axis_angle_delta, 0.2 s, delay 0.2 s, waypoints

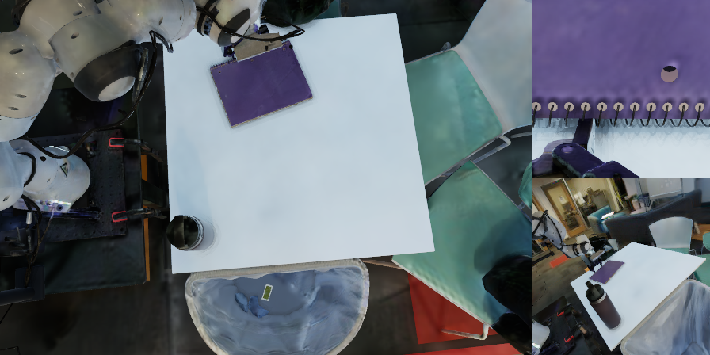R 545 357 0, 0 -2 -100, -97 -24 1, 88. Camera 529 -256 1116, 3 18 -98, 99 -12 0

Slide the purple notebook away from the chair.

position: 2.1 -7.3 0.0; rotation: 0.19 0.12 -0.98 2.6
